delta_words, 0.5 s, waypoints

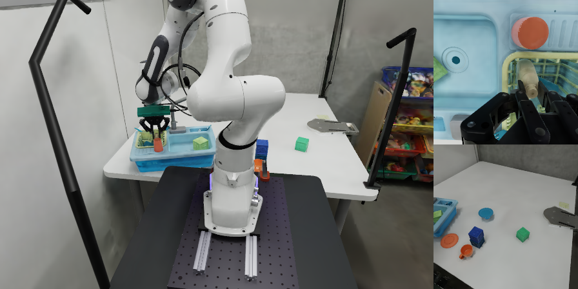R -276 595 1106, 0 100 2, -99 0 -15, 24. Camera 725, 0 50 87, 100 0 0

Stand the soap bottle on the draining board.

R up 94 near 20 tipnear 1 cw 32 close 24
